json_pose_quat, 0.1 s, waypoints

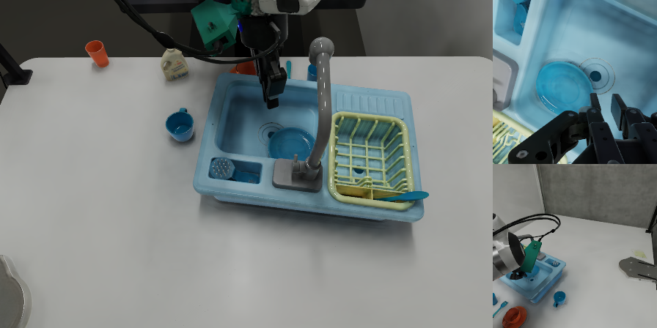R 491 30 124, 27 13 -95, -92 -24 -30, 20. Camera 867 -19 590, -46 0 -89, 1 100 0
{"arm": {"position": [0.491, 0.030, 0.124], "rotation": [0.135, -0.784, 0.602, -0.070], "gripper": 0.020}}

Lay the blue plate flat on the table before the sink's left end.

{"arm": {"position": [0.497, 0.014, 0.119], "rotation": [0.257, -0.888, 0.367, -0.106]}}
